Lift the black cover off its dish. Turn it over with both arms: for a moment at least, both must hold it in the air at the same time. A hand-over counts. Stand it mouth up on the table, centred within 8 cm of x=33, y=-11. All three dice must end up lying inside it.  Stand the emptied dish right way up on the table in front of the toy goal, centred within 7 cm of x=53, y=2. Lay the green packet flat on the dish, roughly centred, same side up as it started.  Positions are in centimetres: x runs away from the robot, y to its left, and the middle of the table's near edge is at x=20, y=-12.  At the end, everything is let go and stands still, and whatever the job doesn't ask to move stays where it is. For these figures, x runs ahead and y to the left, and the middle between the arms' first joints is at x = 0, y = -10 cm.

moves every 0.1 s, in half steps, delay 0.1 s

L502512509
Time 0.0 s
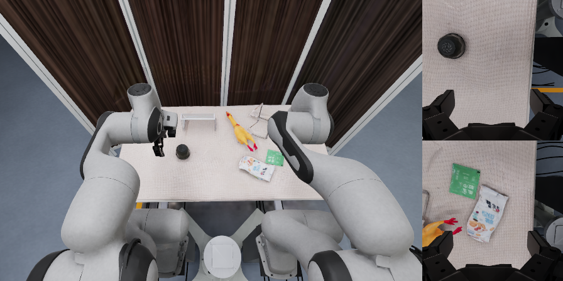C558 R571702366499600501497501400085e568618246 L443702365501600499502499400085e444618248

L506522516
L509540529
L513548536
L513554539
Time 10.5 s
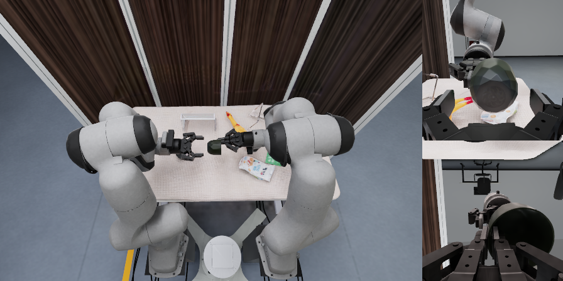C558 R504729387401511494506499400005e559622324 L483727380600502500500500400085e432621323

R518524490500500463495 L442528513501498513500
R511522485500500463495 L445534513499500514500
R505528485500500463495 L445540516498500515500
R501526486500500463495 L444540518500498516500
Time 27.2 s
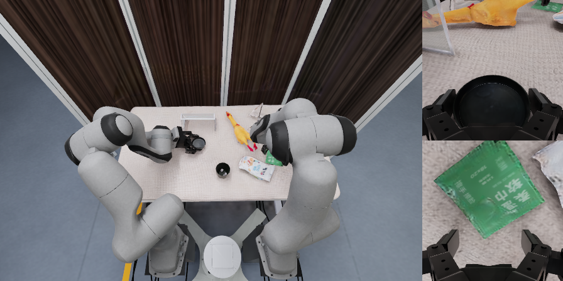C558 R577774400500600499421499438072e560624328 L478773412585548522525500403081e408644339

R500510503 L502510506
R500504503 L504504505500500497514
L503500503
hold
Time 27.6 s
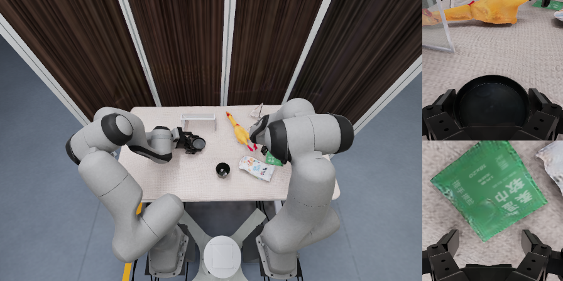C558 R577775400500600499421499438072e560625329 L478774412585548522525500403085e407645340

hold
hold
hold
hold
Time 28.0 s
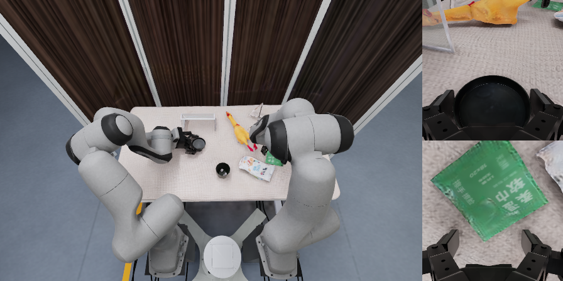C558 R577775400500600499421499438072e560625329 L478774412585547522525500403085e407646340

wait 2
R500506500500502500500
R500510503500504500500
R500514503
R500514503
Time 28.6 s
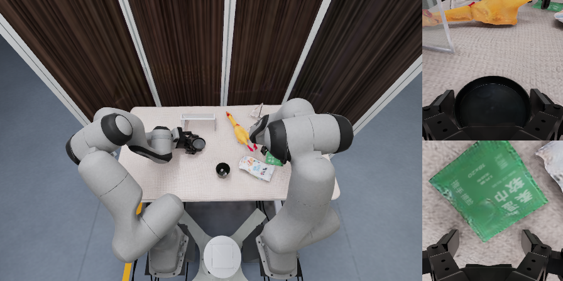C558 R576776400500600499420499439072e560625329 L478774412586547522525500403085e407646340

R500510503
R501508502
R501508502
R501510502
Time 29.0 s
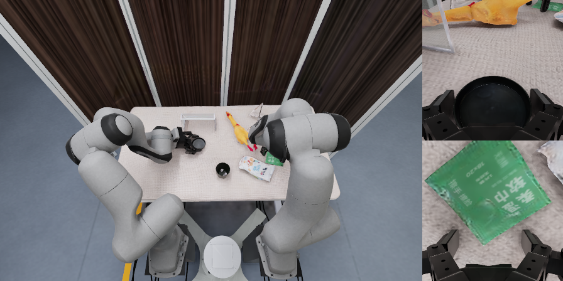C558 R576778400500600499420499440072e560626331 L478774412586547522525500403085e407646340

R500510503
R500500500
hold
R500498500
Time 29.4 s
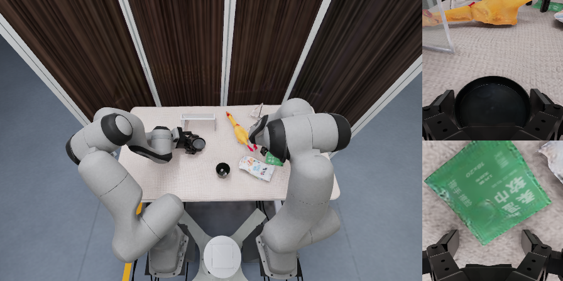C558 R576777400500600499420499440072e560626331 L478774412586547522525500403085e407646340

hold
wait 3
R502498499 L487494498
R502496499 L476488494
R503496495 L458474489
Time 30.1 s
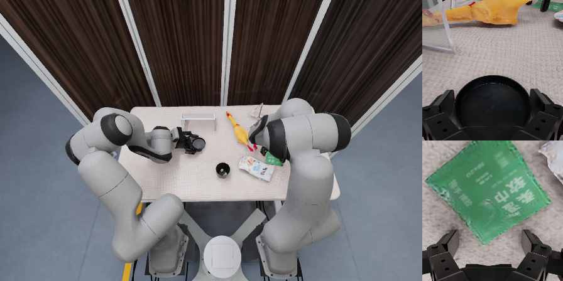C558 R577777400500600499420500440072e560626331 L476773412585547522525500403085e407644338

R505498490 L450466483
R508500488 L449454481
R509500489 L450450483
R508500493 L468464488
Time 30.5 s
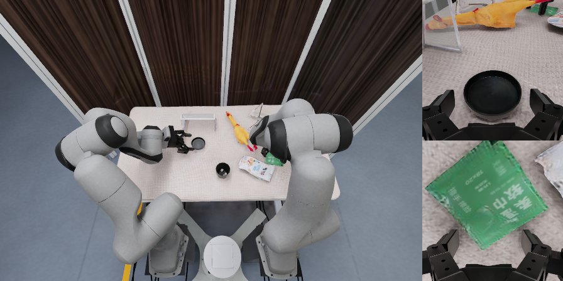C558 R578777398500600499420499440072e560625330 L466765409586547522525500403085e407638332

R513500494 L471462488
R520500496 L470456487
R526498493 L456440486
R530498492 L453436486
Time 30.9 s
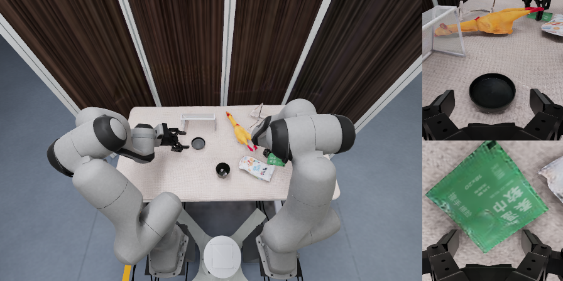C558 R581777397500600499420499440072e562625329 L458756408585547522525500403085e410631325

R530500489 L460444485
R533500489 L464448486
R541500486500496500500 L465452488
R545502482500494500500 L468454488
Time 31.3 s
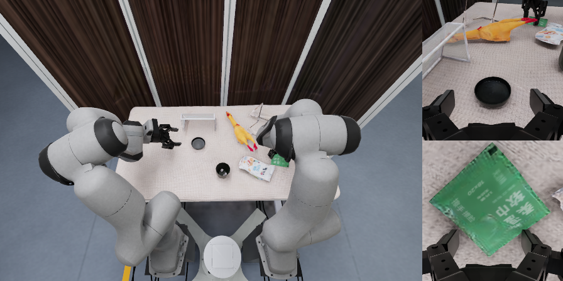C558 R588777394500600499421499439072e565624329 L450745405585547522525500403085e414624318

R550500478500486500500 L484474490
R548502476500480500500 L496492495
R546502476501474502500 L504504499
R546502476501470502500
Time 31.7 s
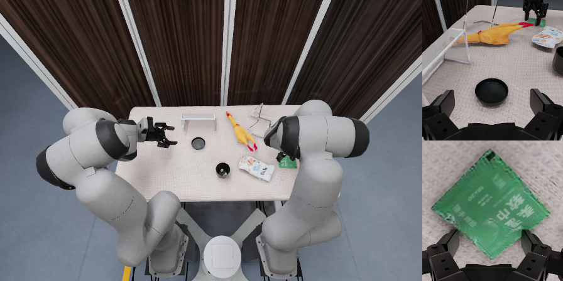C558 R598776390500600499430499428072e570624328 L448742404586547522525499403085e416622315

R547502475500468500500
R548502476500466500500
R548504479500466500500
R551504479500466500500
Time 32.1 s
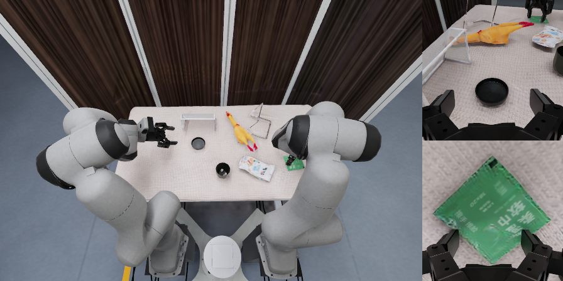C558 R607776385500600499450499413072e575623326 L448742404586547522525500403085e416622315

R551504479500468500500
R549504481500470500500
R548504479500474500500
R550504478500480500500
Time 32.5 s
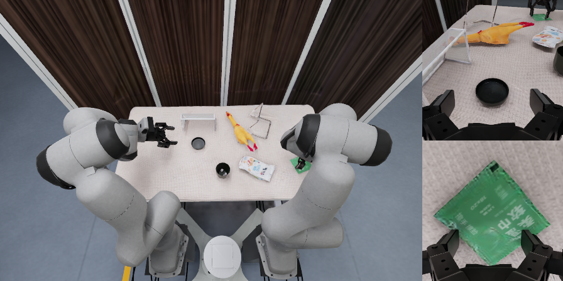C558 R618776381500600499470499405072e581623325 L448742405586547522525500403085e416622315

R548504476500484500500
R547504475500488500500
R546504473500490500500
R546506473500492500500
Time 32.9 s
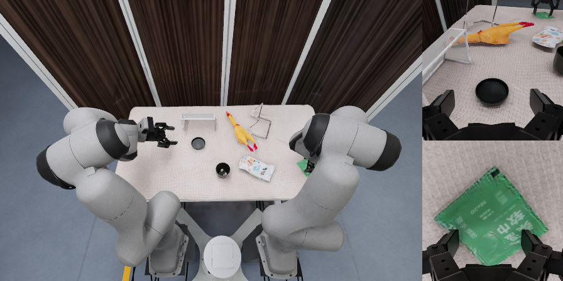C558 R627776376500600499479499402072e585623323 L448742404586547522525500403085e416622315

R546506470
R545506469
R545506469
R543506467
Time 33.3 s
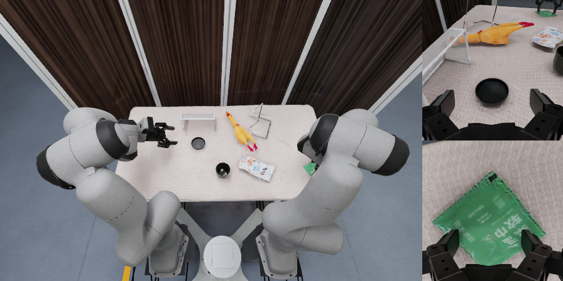C558 R636776370500600499481499402072e589623322 L448742404586547522525500403085e416622315

R543506467
R543506467
R539506471
R534506475
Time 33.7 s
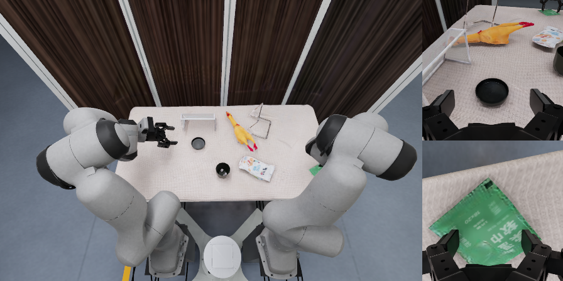C558 R645776364501600499481499402072e593623320 L448742404586547522525500403085e416622315

R515494490505494503500
R500484500511490506500
R495470504522484510500
R498464501526482512500
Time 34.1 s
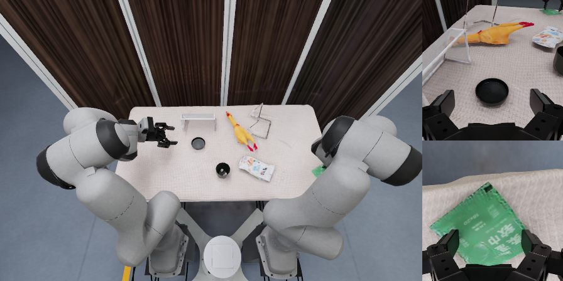C558 R646773363497600506488506401072e595622315 L448742404586547522525500403085e416622315

R512472495529480512460
R519482494527480513460
R527492495530480513462
R536496492530480513472
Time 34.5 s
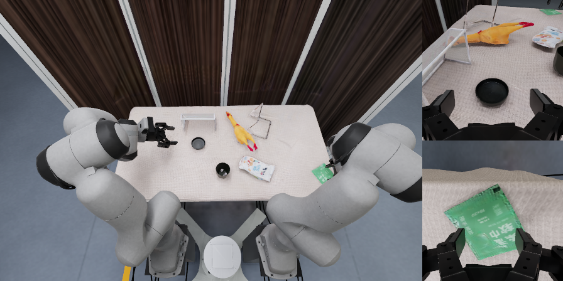C558 R649768361486596525501525403049e599620307 L448742404586547522525500403085e416622315

R542500490530480513481
R540500491527478513491
R540498494529480512500
R539498493529480512500
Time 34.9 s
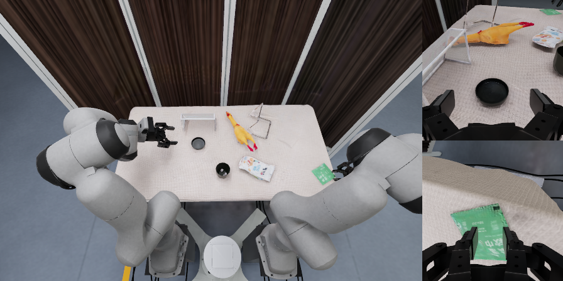C558 R657768359472587540512545411030e608623303 L448742404586547522525500403085e416622315

R539500490530480513500
R540498489530480513500
R543498489529480512500
R540498489527478513500
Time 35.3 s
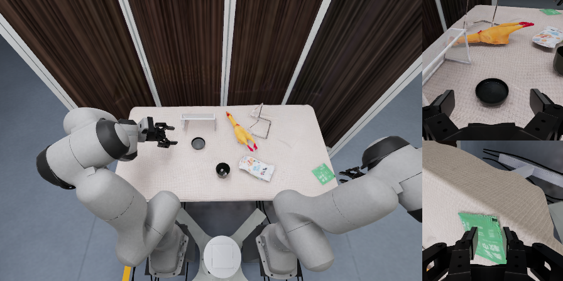C558 R664767356460576551519562423030e618628300 L448742404586547522525500403085e416622315

R542498490527478513500
R543498489529480512500
R542500487529480512500
R536500490529478512500
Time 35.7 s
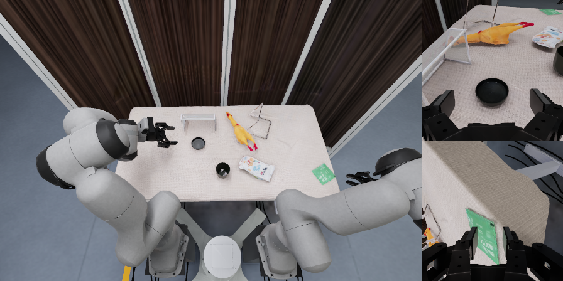C558 R672767353443559558523579443030e631641296 L448742404586547522525500403085e416622315

R530508495527478513500
R526512496527480513500
R516518497529480512500
R513522499529480512500
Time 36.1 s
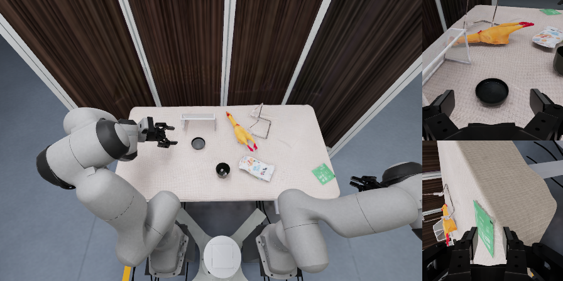C558 R676769351430541558523590464030e641655293 L448742404586547522525500403085e416622315

R507514502517488507500
R507512505512492505500
R501506504513492502500
R501512502515490505500
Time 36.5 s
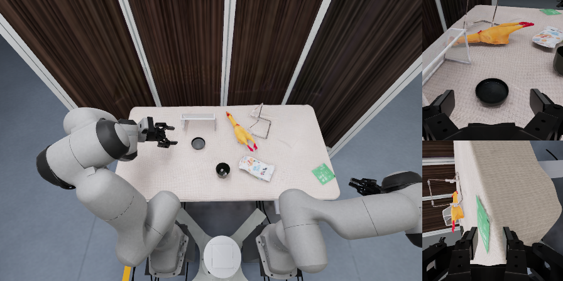C558 R677771352424532556521594474030e646666291 L448742404586547522525500403085e416622315

R503520500514492507500
R503512500514492507500
R505510503514490504500
R503508503510492502500
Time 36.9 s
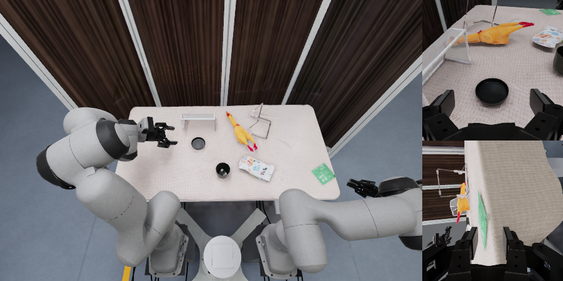C558 R676775352418523553518597486030e649676291 L448742404586547522525500403085e416622315

R504506502
hold
R503496500
hold
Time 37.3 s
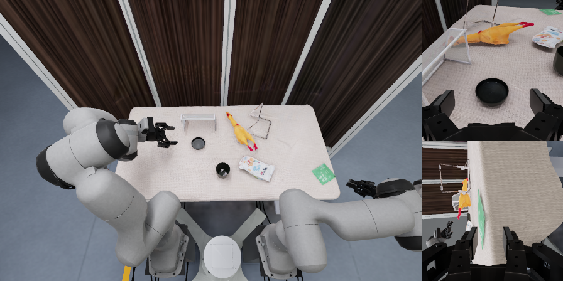C558 R676776352417522552518598488030e649679291 L448742404586547522525500403085e416622315

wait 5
R498490501496506498500
R497482503489512496500
R493466504479518492500
R491458505472520490500
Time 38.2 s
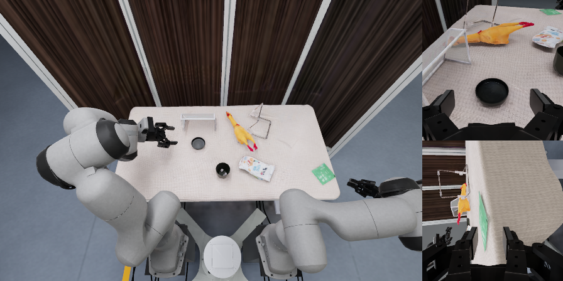C558 R676772352422528556519596479030e646669291 L448742404586547522525500403085e416622315

R483460507471522488500
R479466510472522490500
R472478511472524490525
R471482512471524488525
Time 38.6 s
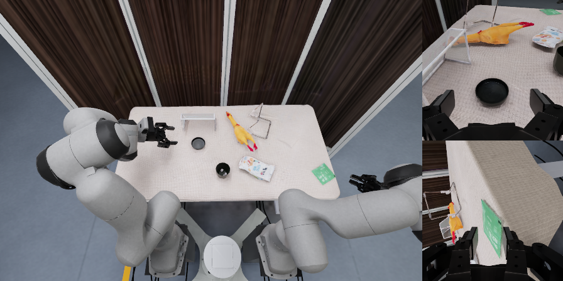C558 R673765354434545560521588457034e637648293 L448742404586547522525500403085e416622315

R461490516471522488521
R455496518471522488512
R452504521472524490500
R451506519471524488500
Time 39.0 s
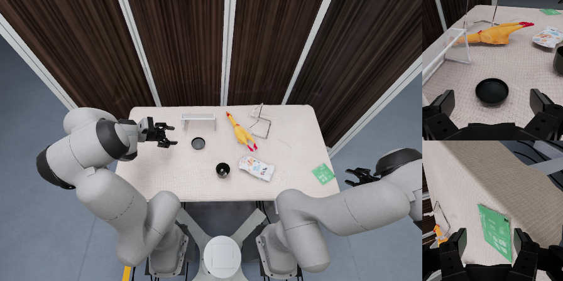C558 R665764357449563558518574436055e624633297 L448742404586547522525500403085e416622315

R451504519471522488500
R453502522471522488500
R453502522472524490500
R453504520472524490500
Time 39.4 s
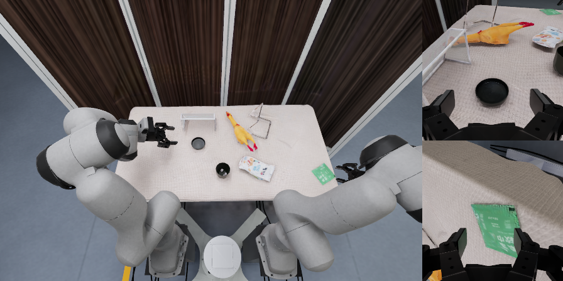C558 R655764361463578551511558419055e610624301 L448742404586547522525500403085e416622315

R452504518471522488500
R453502520471522488500
R453502520471524488500
R453502520472524490500
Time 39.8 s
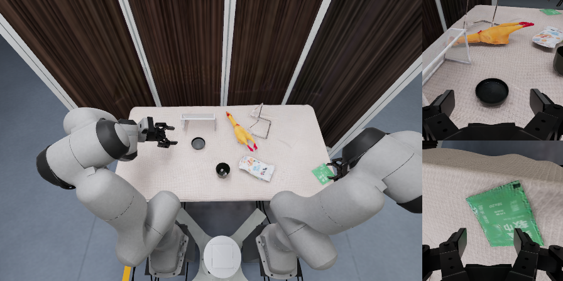C558 R645765365478590538500539408055e599619304 L448742404586547522525500403085e416622315

R452504518471522488500
R455502518472522490500
R474500510483512493500
R481504506482512495500
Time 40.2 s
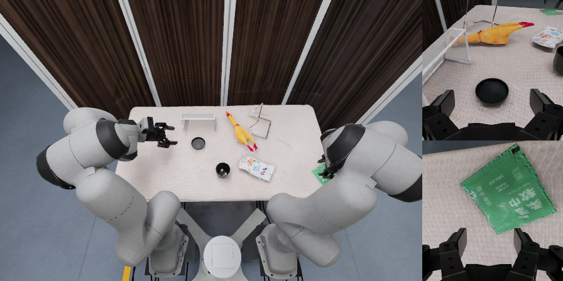C558 R635766369489596524490523403055e592617307 L448742404586547522525500403085e416622315

R487510503478518493500
R479510510481514493500
R482514510486512493500
R505518496486512493500
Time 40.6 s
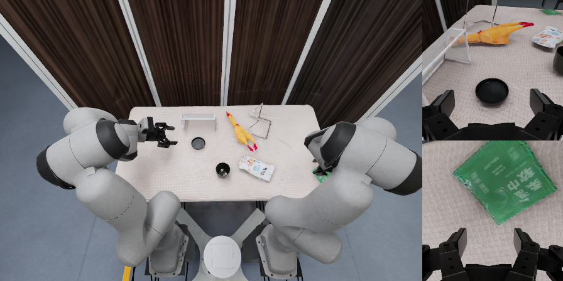C558 R632768370494599513480512403055e590618311 L448742404586547522525500403085e416622315

R506520498483510493500
R495516507488508495500
R501506504493506498500
R506508498493506498500
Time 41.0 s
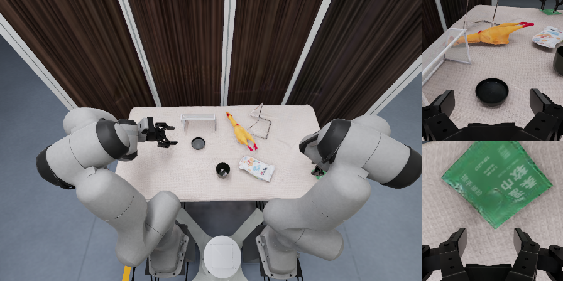C558 R632771370498600505475504403055e590619314 L448742404586547522525500403085e416622315

R504512499492506497500
R500516503490506495500
R501512504493506498500
R506504500
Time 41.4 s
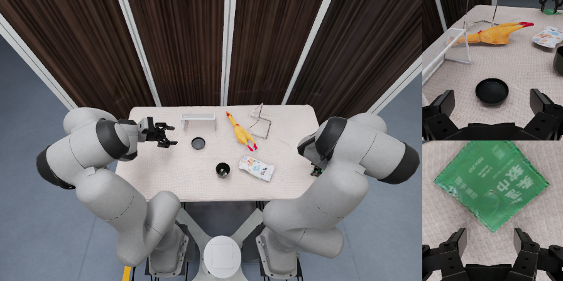C558 R631774370500600499471499404055e589620317 L448742404586547522525500403085e416622315

R506498500
hold
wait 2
R499504498500502500500
R496510498500504500500
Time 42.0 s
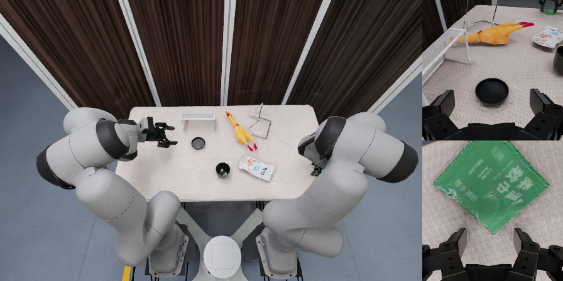C558 R632774370500600499470499405055e590621317 L448742404586547522525500403085e416622315

R496514498
R498514501
R500510503
R501508502
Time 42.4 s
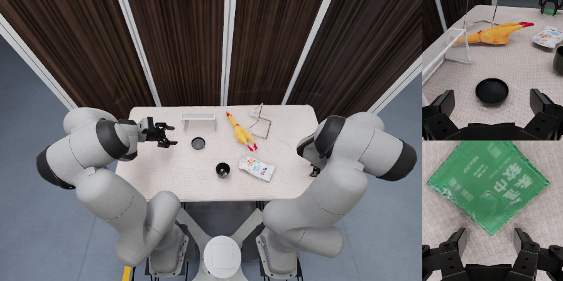C558 R631776369500600499469499405055e590621319 L448742404586547522525500403085e416622315

R501508502
R501510502
R503510503
R500500500
